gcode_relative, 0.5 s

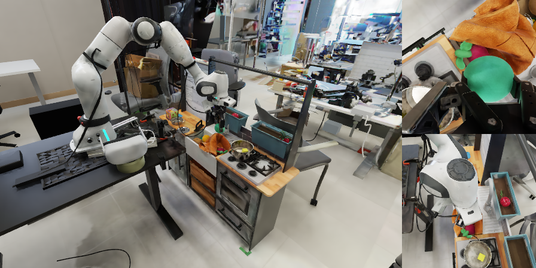R 612 -232 263, 3 -2 -100, 47 88 0, 57. Camera -124 -1055 890, 50 69 -52, 81 -59 0

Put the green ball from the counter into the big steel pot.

G91 G1 X6.5 Y-71.2 Z2.9 A0.6 B1.2 C-1.1 S17.3
